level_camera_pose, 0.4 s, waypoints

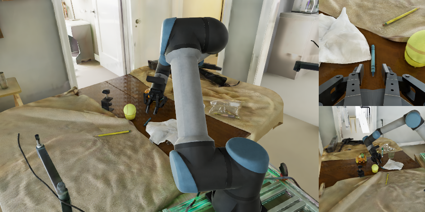R -40 608 1027, -27 70 -66, -93 0 38, 33. Camera 652, 0 49 87, 100 0 0
R490652507473570434407500538033

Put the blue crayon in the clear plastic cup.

R489657505474571434407500536022
